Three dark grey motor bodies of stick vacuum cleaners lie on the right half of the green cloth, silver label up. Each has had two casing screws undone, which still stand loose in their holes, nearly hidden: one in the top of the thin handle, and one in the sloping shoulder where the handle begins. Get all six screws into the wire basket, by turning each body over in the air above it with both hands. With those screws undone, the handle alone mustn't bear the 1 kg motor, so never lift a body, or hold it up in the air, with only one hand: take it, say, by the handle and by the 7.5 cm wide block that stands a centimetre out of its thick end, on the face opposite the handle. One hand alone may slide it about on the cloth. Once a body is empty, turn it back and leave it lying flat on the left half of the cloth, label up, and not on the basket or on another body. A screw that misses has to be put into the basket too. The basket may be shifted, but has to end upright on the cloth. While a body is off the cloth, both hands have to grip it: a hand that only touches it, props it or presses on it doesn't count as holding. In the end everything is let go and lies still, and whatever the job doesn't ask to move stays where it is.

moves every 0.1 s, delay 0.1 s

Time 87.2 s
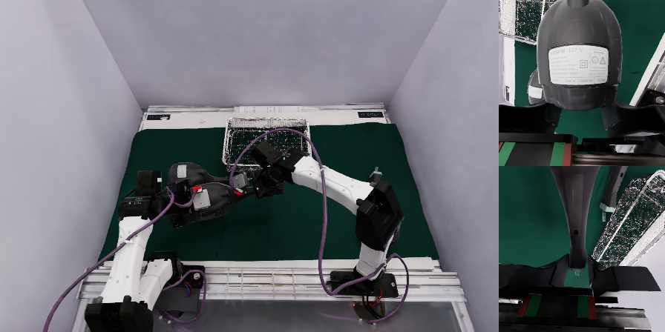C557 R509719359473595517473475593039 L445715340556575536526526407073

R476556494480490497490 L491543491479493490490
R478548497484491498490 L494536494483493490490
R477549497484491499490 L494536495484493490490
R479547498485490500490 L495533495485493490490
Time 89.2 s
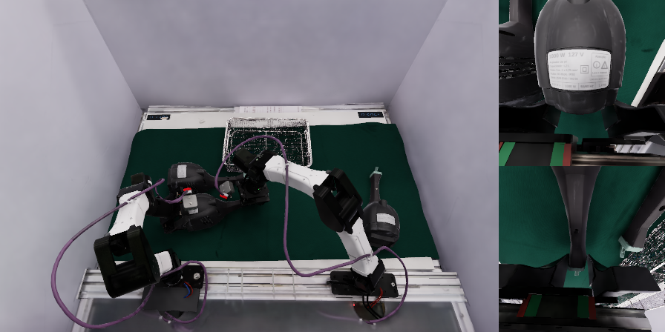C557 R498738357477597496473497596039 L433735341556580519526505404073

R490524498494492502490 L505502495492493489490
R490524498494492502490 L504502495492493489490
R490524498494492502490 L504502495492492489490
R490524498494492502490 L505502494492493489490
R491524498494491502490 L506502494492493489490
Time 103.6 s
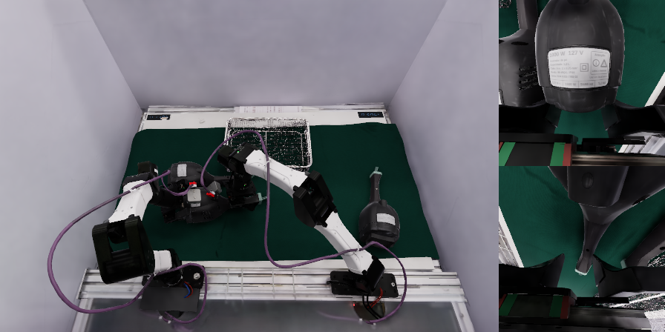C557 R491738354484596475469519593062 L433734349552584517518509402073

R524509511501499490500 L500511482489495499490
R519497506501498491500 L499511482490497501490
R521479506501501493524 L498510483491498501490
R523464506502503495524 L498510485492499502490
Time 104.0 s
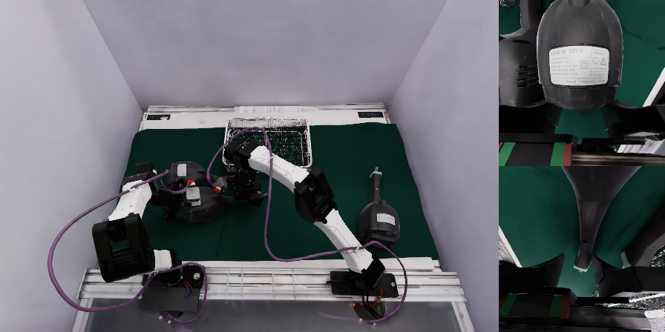C557 R496737358488596475471521593076 L433734348554582518522507403073

R521469505502503495517 L498510485492499502490
R527471513503510495500 L494505484490499503490
R531470520505517496500 L489501484488499504490
R525475518505515497500 L489501484488499504490
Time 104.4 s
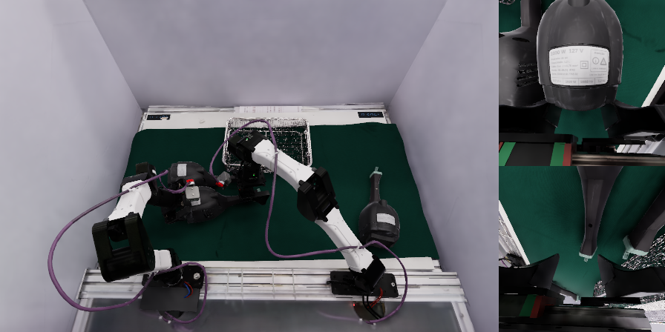C557 R502732361489596474480523595085 L433734348555582517524504403073

R528473520506519497500 L484500478490499505490
R529469520507521498500 L478500473492499507490
R534467521508525497500 L469500467492494507490
R539467521508527497500 L464501464492492507490
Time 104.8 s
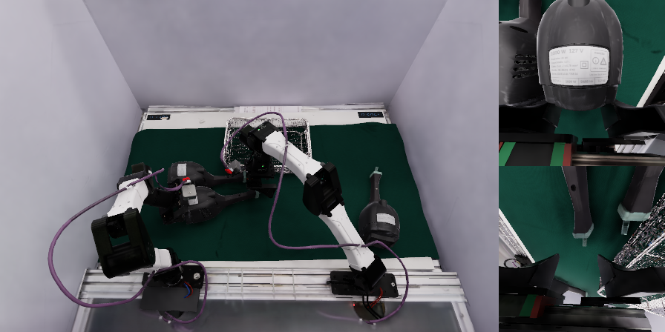C557 R511728367487597478499522598085 L428734345555581518532499405073

R545473521507528496500 L463501462492490507490
R546480521506528496500 L465500461492490507490
R533486517506521497500 L475500467493495507490
R531489516507520497500 L480500468493496508490
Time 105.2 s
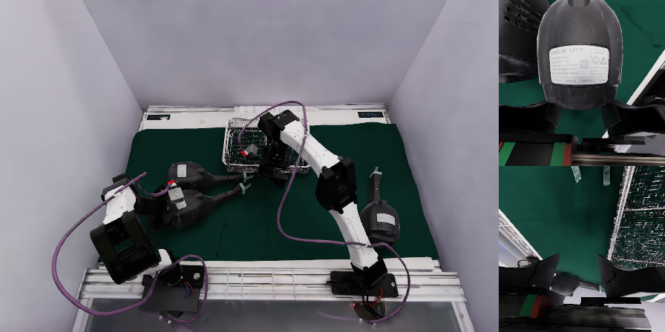C557 R524724373485597482524522595085 L419734339552582525547497412073

R534489516508521497500 L483501469494496507490
R527489513508517497500 L486501471494497507490
R531487516509519497500 L487501473493497506490
R537488519510522497500 L490500476492498506490
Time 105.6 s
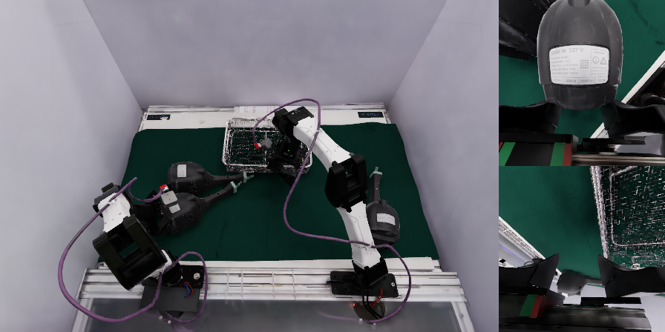C557 R533724376485598485540520589085 L416734336549582530554498416073

R531491515508518497500 L492500478492499506490
R536491515508520496500 L493501479493499506490
R537492516509521496500 L494503480493500506490
R530493512508518496500 L494503481493500505490
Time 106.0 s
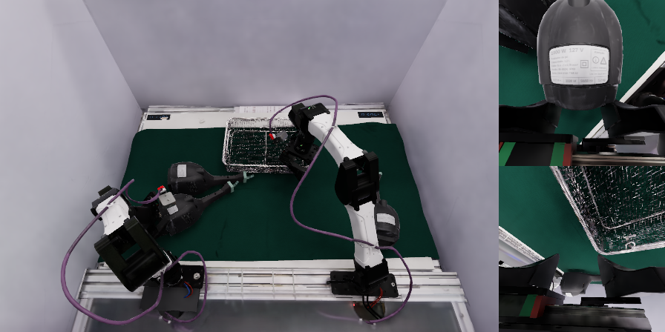C557 R543724379484598489555518582085 L416734334548582531557498418073

R533493512509519496500 L495503482493501505490
R537493514510521496500 L495502483492502505490
R532493511509518496500 L495502483492502506490
R537493512509520496500 L495502483492502506490
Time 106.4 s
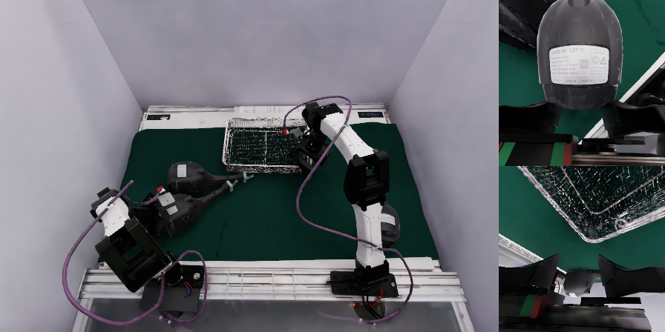C557 R553725380485599492569516571085 L415734334548582532558498418073

R539494513510522496500 L495502483492502506490
R532495510509518496500 L495502483492502505490
R535495510509519495500 L496503484493502505490
R539496511510521495500 L496502486493502504490
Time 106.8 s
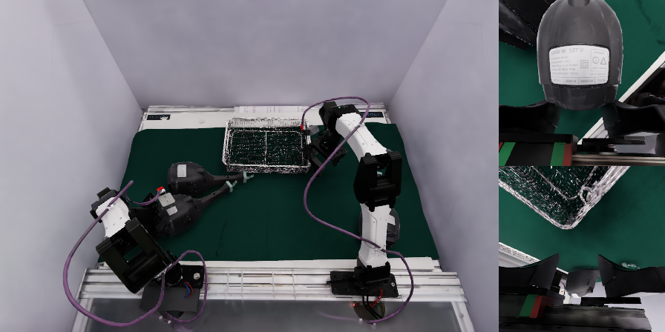C557 R563725382486599497581514558085 L415734333547583531558498419073

R533496509509518495500 L497502488494502504490
R537496508509520495500 L498502490495502503490
R540496509510522494500 L499502492496502502490
R533496508509518494500 L499502493496502501490
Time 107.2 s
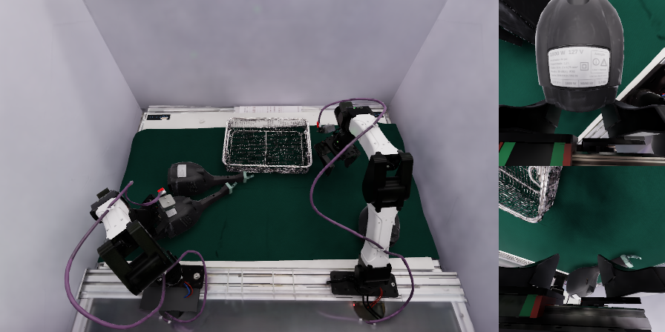C557 R573727382487599501590511543085 L414734331544585529557498418073

R537496507509520494500 L500502495497501500490
R541496507510522494500 L500502496497501500490
R534496505509518494500 L500502496497500500490
R538496504509520494500 L500502496497500500490
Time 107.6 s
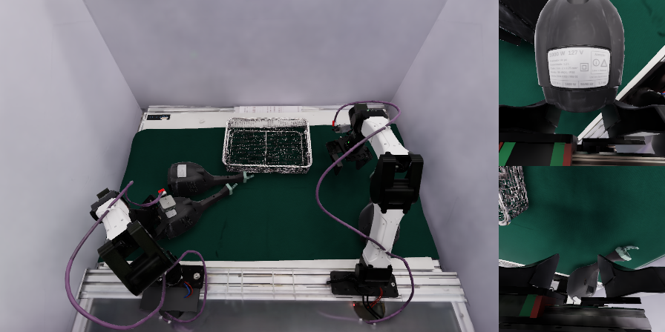C557 R584728382490599505596509525085 L414734331544585528557498418073

R541496506510522493500 L501502496497500500490
R533496505509518493500 L501502497
R536497504510519493500 L501502497
R537497504510520493500 L501502497
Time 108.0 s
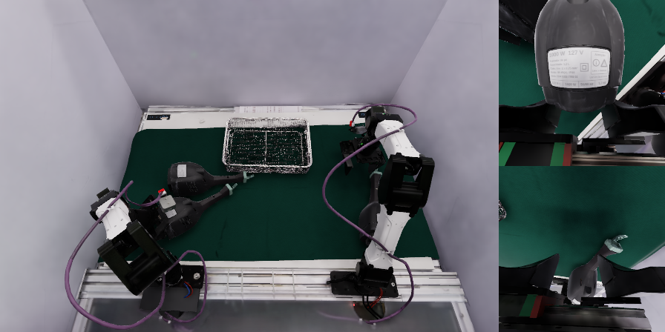C557 R594730382493599509599506509085 L414734331544585528557498418073

R535496503510519493500 L500502497
R533495505509518493500 L501502497
R529495505509515493500 L501502497
R525495505508513493500 L501502497
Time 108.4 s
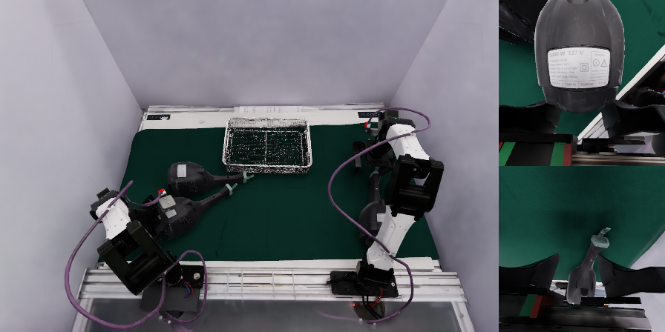C557 R603731381497599513600504493085 L414734331544585528557498418073

R521495503508512493500 L500502497
R518493504507510493500 L500502497
R517492504507509493500 L500502497
R517492505507508493500 L501502497
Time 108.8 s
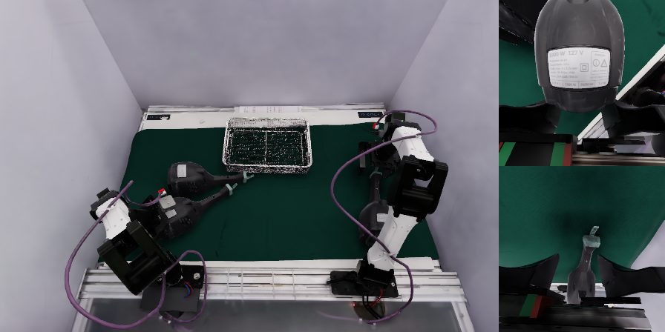C557 R606732381499599515599503485085 L414734331544585528557497418073

R517493504507508493500 L501502497
R517493503507509494500 L501502497
R516492503507508494500 L501502497
R513491505506507494500 L501502497
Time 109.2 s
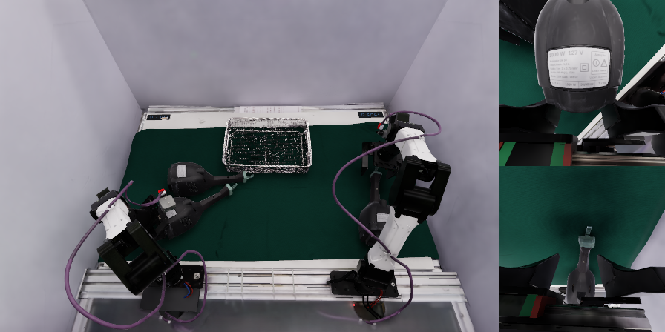C557 R609733380500599516598503481085 L414734331544585528557497418073

R510491505506505494500 L501502497
R508491505506504494500 L500502497
R508491505506503494500 L500502497
R507491505505503494500 L501502497
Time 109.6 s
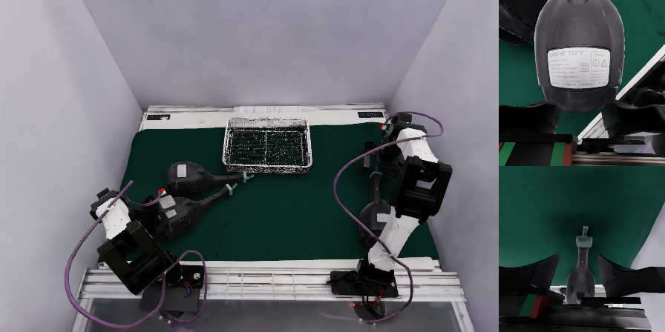C557 R610733380500599517598503480085 L414734331544585528557497418073

R507491505505503494500 L501502497
R507492505505503494500 L501502497
R505495504504502496500 L501502497
R503499502502502498500 L501502497
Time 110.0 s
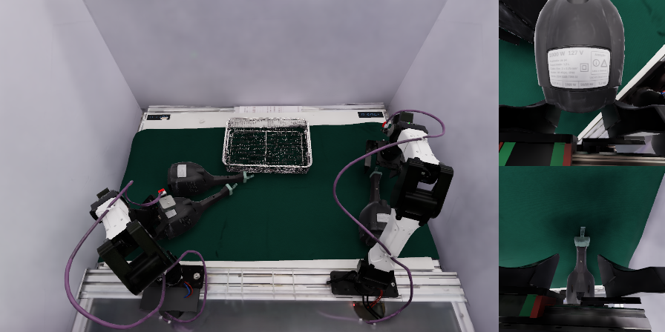C557 R612730381505597522597500477085 L414734331544585528556497418073

R501502501 L501502497
R500503500 L501502497
R499503499 L501502497
R499503499 L501502497
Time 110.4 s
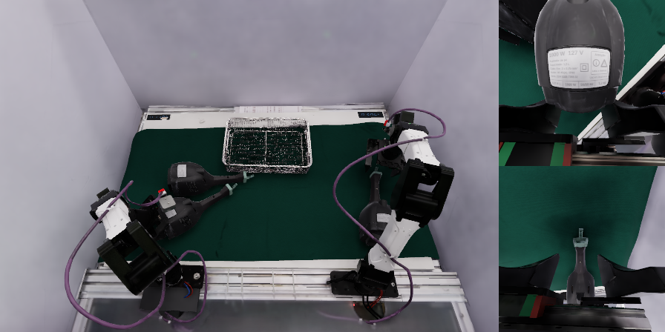C557 R612730382506597523597499476085 L414734331544585528556497418073

R499503499 L501502497
R499503499 L501502497
R499503499 L500502497
R499503499 L501502497
R499502499 L501502497
R501512500499499500476 L501502497498500500514
R503521501499499500476 L501502497
R504528501499499500483 L501502497
R504530503 L502499508504499498490
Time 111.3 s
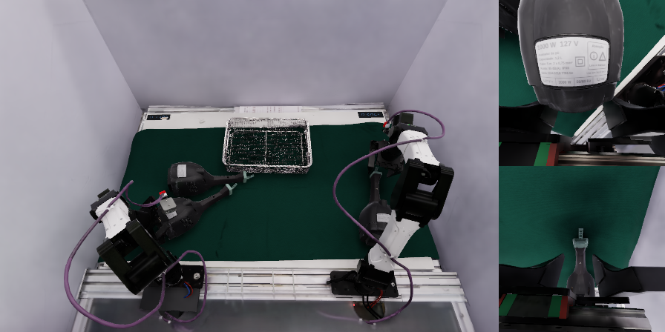C557 R612733381506597522597499476062 L414735326542589519556491417086

R505527504 L503498514508498497488
R505519505 L503497514508498497491
R505515505 L504497514508499497500
R504514504 L504497514508499497500
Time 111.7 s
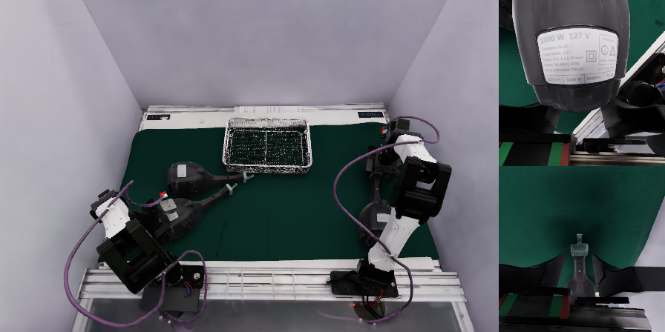C557 R612739382506597521597499476062 L413735326542589519556491418075

R504516502 L503497514508499497500
R503517501 L502497512507499498500
R503515501 L501497509505500498500
R503514502 L501498508505500499500
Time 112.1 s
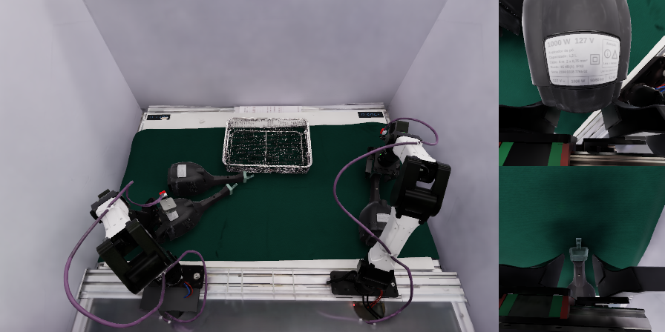C557 R613742382506597522597499476062 L414735328543587522557492418075

R503514501 L500498507504500499500
R503512501 L500498505503500500500
R503511500 L500499503
R503508501
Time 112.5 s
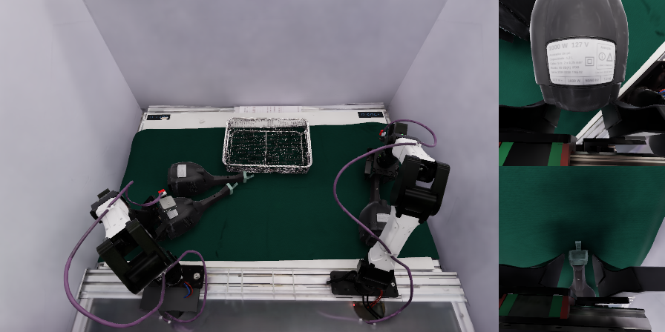C557 R613743382506597522597499476062 L415734331545585527557496418075

R503507501 L497501496498501502500
R502507500 L496501495497501502500
R502507500 L496501496497501502500
R502506500 L497501496497501502500
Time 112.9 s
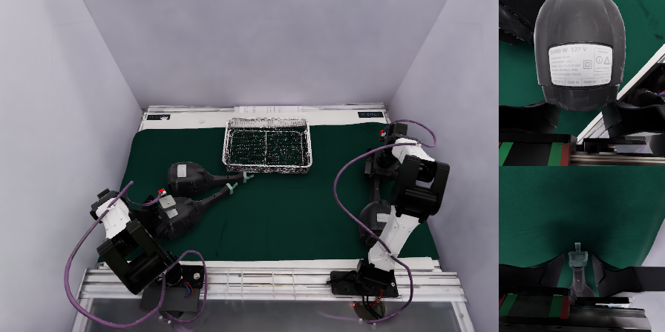C557 R613744382506597523597499476062 L415734331545585527557496418075

R501505500 L497501496497501502500
R501505500 L497501496498501502500
R501504500 L498501497
R500504500 L499500498
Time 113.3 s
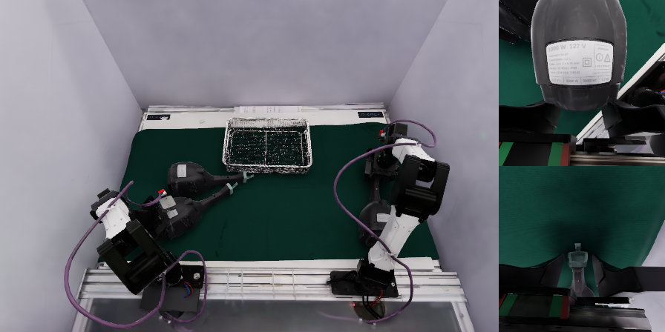C557 R613744382506597523597499477062 L414734330544586526557496418075

R500504500
R500504500
R500504500
R500504500
R500504500
R500504500
R500504500499499500460 L501500500500499499512
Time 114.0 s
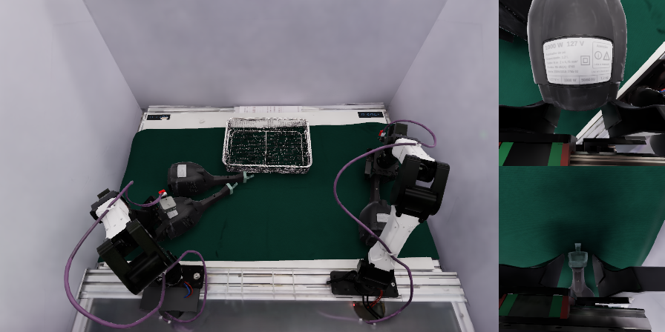C557 R613744382506597523597499477062 L414735330544586525556496417075

R500504500499500500460 L501500500500499500512
R500504499498500500460 L500500501500500500509
R499504498498500501461
R499504498498500501461
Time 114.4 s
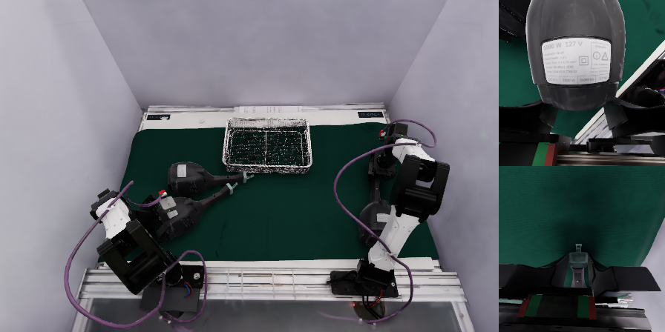C557 R613744383506597523597499477039 L414735330544586525556495418086

R499504499498500501461
R499504499
R499504498
R499504498
R499504499
R499504498
R499504498
R499504498
R499504498
R499504498
R499504498
R499504498
R499504498
R499504498
R494499500501497500490
R489494502503494499490
R477495504503488500490
R469495505503483500490
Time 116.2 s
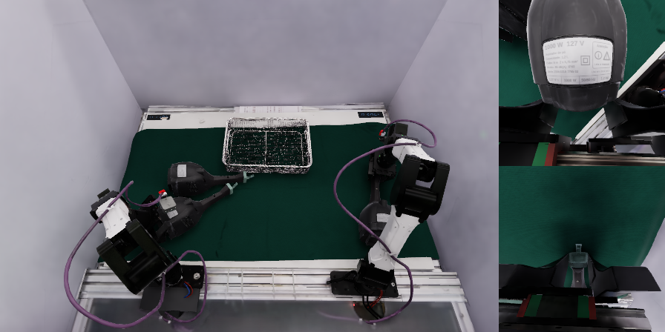C557 R613744383506597524598499478039 L414735330544586525556495418086

R455496505502476500490
R443496504502470501490
R450496502501474502490
R449497497501474503490
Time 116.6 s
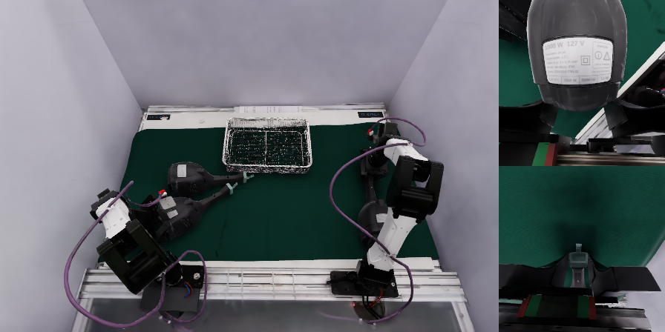C557 R602744384503597526600497497039 L414735330544586525556495418086

R448497494500473503490
R500500500500500500490
R500500500500500500490
R508500500500505501490
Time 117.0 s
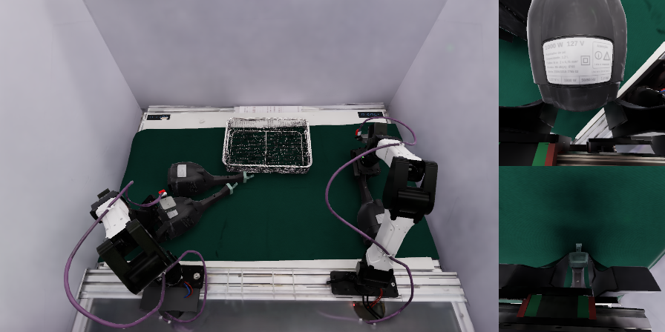C557 R599744385501596527600498504039 L414735330544586525556495418086

R509500501500504501490
R509499501499503500490
R509499501499503499490
R508499501499503499490
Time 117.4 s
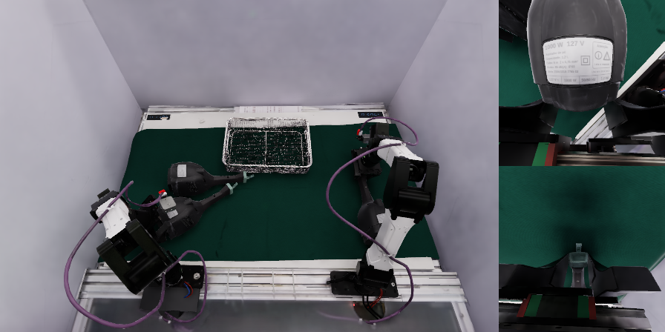C557 R600744385500596526600500503039 L414735330544586525556495418086

R507499501500503499490
R508499501500503499490
R507491501502504499490
R507482501504505500490
R501483501504502500490
R495483501504498500490
R482484500504492500490
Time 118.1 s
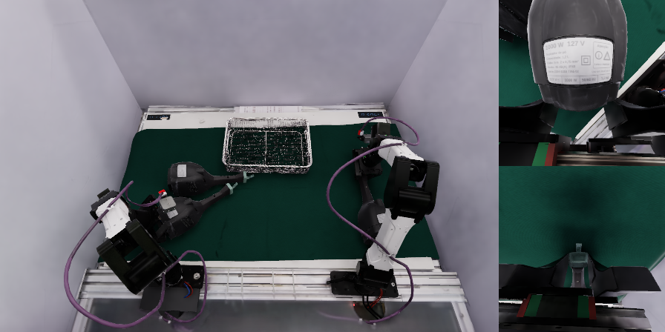C557 R600744385500596527600500502039 L414735330544586525556495418086

R471484500503486500490
R459484496503479500490
R448484493503473500490
R454485493503476501490
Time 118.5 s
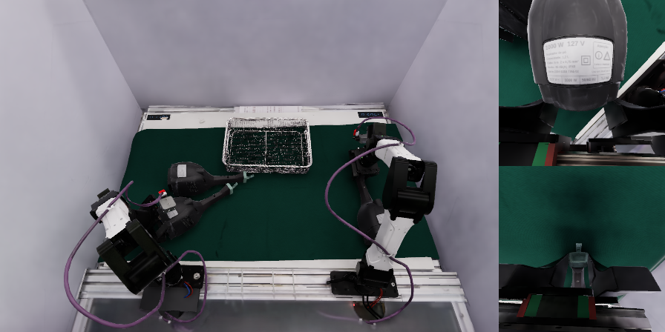C557 R594744384498596527599498513039 L414735330544586525556495418086

R454485489502476502490
R455485486502476502490
R462485487502479502490
R457485482502476502490
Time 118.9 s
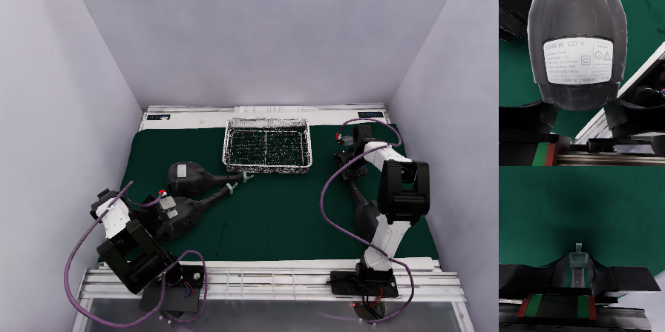C557 R583744381492596526594499534039 L414735330544586525556495418086

R456485479502475502490
R464485481502479502490
R461486477501476502490
R462486474501475502490
